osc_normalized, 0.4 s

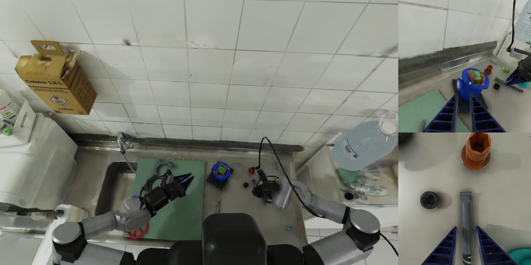R 343 -256 22, 35 13 -93, 33 -94 0, 29. L 371 94 182, 61 -77 -21, -72 -64 27, 19. Camera 58 50 1170, 48 0 -88, -2 -100 -1

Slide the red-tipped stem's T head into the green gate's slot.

[0.020, 0.007, -0.042, 0.000, 0.000, 0.000, 0.43, 0.000, 0.000, 0.000, 0.000, 0.000, 0.000, 0.63]
